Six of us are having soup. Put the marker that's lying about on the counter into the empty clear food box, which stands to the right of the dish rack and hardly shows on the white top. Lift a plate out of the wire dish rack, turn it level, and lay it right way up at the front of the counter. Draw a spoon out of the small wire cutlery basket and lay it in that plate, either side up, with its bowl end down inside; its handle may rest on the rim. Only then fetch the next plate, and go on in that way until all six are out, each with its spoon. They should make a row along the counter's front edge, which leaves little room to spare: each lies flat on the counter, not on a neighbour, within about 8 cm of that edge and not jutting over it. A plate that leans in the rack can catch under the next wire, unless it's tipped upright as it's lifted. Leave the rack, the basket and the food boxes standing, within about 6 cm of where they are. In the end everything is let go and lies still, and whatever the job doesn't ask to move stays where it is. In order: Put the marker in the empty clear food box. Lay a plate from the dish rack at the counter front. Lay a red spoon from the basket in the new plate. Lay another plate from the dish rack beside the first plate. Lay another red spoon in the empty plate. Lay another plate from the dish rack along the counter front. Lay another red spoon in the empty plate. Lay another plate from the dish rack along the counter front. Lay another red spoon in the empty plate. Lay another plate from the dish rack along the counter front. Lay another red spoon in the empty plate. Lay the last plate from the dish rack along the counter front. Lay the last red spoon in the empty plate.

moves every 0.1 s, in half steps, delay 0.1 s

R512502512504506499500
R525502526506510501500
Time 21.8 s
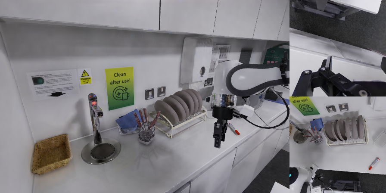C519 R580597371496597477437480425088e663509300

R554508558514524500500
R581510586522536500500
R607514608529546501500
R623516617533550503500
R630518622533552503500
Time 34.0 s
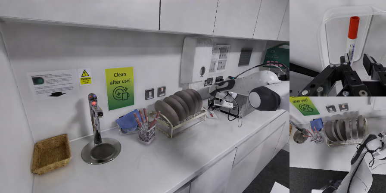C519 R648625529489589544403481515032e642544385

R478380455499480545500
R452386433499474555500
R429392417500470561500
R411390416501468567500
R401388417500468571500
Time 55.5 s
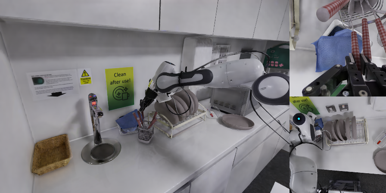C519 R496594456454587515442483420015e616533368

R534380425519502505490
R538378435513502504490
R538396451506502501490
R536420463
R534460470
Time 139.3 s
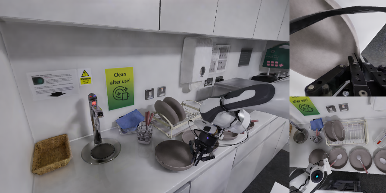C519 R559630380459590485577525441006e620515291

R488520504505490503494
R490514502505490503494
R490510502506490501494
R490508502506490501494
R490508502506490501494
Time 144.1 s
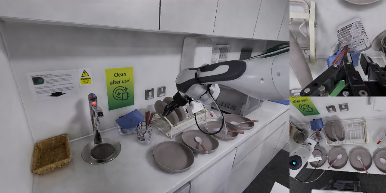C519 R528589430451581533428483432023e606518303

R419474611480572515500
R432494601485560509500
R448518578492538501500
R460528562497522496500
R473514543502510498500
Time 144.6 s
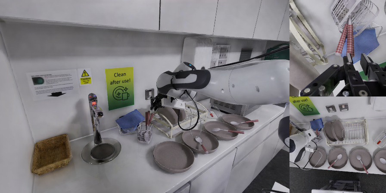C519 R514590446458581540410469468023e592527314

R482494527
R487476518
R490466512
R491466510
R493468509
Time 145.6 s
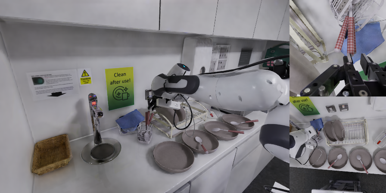C519 R511590451460581542409470471023e587532316

R501502496
R501500496
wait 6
R499506496508504501500
R499514496516508501500
R498522498533516503500
R496532503545522503500
R494540513545522501500
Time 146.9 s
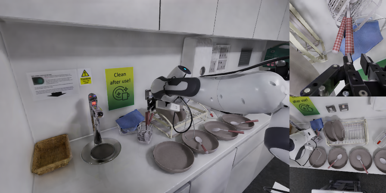C519 R510591449459577548409469472023e587533314

R494548525538520496500
R496544539527514493500
R498536547519510495500
R496526549514508498500
R492518548512506498500
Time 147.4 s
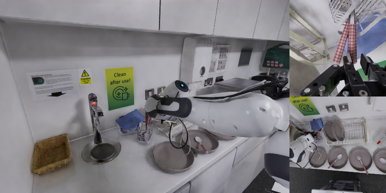C519 R509598450463569562407473474023e581540308

R491508540510504500500
R489504532510504500500
R490504526510502498500
R490504524510502498500
R491504522510502498478
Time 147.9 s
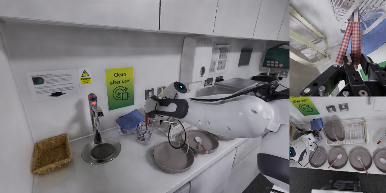C519 R508599452463569562407473475023e580541310

R494504523510502498478
R495506521508502499481
R496506515506502497488
R494488503512502496488
R492470491518502497488
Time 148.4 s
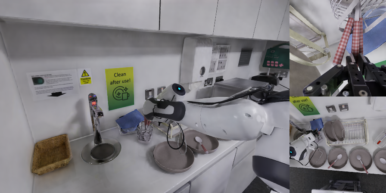C519 R507600455464567565407474475012e578544311

R486446474528500497490
R481428459536500496490
R476414443542500495490
R479410435546502494490
R483408432548504494490
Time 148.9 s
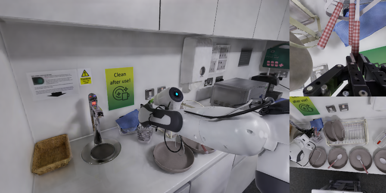C519 R502590451464553577407481469012e577548305

R487408433550504494490
R495392446543506493490
R501378457536506494490
R510380474522506496490
R518394485510506498490
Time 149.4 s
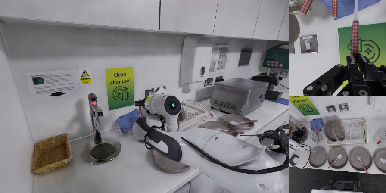C519 R495573441465531589406494465012e575558293

R521434492
R522462496496504501490
R517482495494504501490
R515492493494502499490
R515492493494502499490
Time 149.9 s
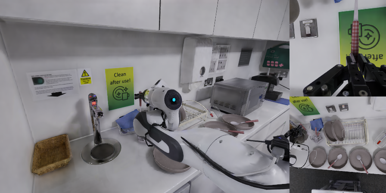C519 R496563441466526590406496466012e575560290

R515492493494502499490
R515494493494502501490
R513496494494502501490
R511502494
R507504495
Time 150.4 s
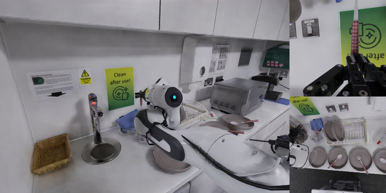C519 R497562441467527590406495467012e575559290

R504504497
hold
hold
hold
hold
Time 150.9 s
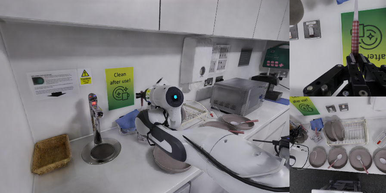C519 R498562440468528590405495468012e576559289

hold
R496502499
R496502499
R496502499
R496502501
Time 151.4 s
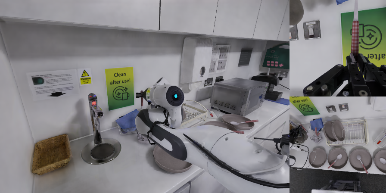C519 R498562440467529590406494468012e576558289

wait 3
R498496502
R500478498
R503458495
R508426487502486488490
R514404477502472475490
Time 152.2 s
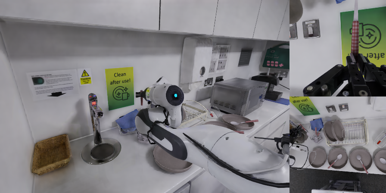C519 R498560440467528590406495467012e578556289

R529412453501452459490
R543426432500438449490
R554464412500424441490
R560502399497416434490
R559546395496410430490
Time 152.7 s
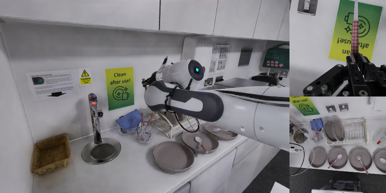C519 R503542431452533581420523444012e594533289

R558576399498408425490
R550598398500408427490
R548596397505414430490
R548586397509418434490
R554574398514422437490e563492475
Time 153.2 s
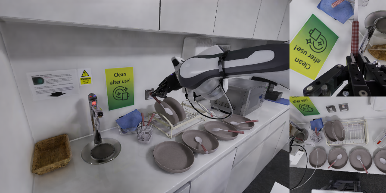C519 R513556413437562547481546413012e625512294

R558570401516426438490e550498469
R559572405516426440490
R560580409514428441490
R558584413515430443490
R557588417515432445490
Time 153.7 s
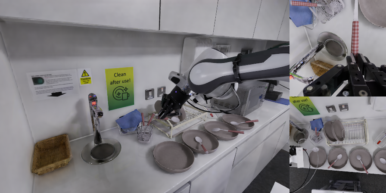C519 R521577394451585520546545423012e632510294

R554592420515432445490
R550598421513432445490
R548602423513432445490
R545604428513436447490
R541606432512438449490e492494528
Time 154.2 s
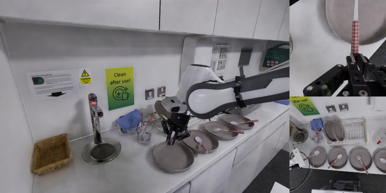C519 R530601377480598509589521459012e632510297

R534596450509452460490e490494536
R525586465507464470490
R512568490506482485490
R503556508505494495490
R499540520507502503490
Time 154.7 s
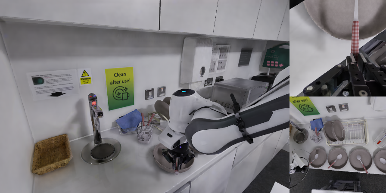C519 R536621365503600509599498490012e629509304

R498528525507508505490
R496512525507512505490
R496498525509512505490
R498492525509514505490
R500488524509514505490
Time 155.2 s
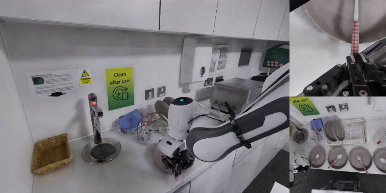C519 R535627364503600508600498493012e628508310

R500488526509514505490
R500488526509514505490
R502490522509510503490
R505490517506506501490
R506492509506504501490
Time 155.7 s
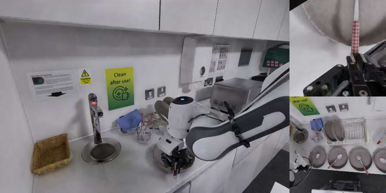C519 R535627366501600509599500489012e628508310

R505494505
R504498501
hold
hold
hold
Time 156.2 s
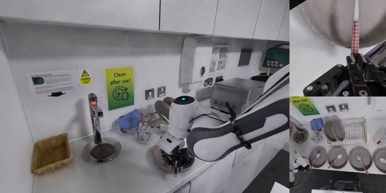C519 R536626368502599512599500487012e628508308

R497498496
R497500496
R497500496
R497500496
R497500496
hold
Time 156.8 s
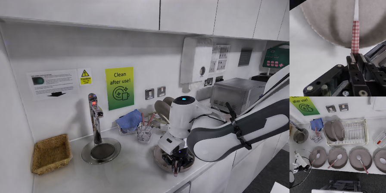C519 R536626368501599512599500487012e628508308

hold
R498500498498498500516
R500500498498498500516
R500500498498498500515
R500500498500498500507
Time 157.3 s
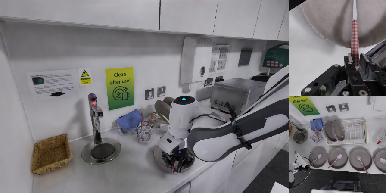C519 R535626368501599512599500487024e628509308

hold
hold
hold
hold
hold
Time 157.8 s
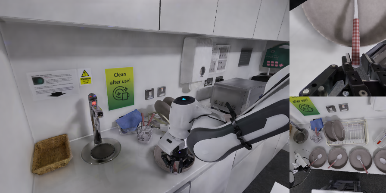C519 R535626367501599512599500488027e628509307

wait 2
R500478502
R500458500
R502422502490514502500
R506390499482528501500
R523386527474542502500
R537396553468548503500
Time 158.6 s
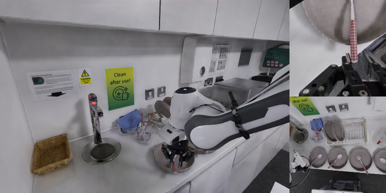C519 R535617368499600507598502479027e630509305

R555412586461558507509
R565424611453568508509
R567430631447574509507e506490619
R560434638443576510500
R548440642439578510500
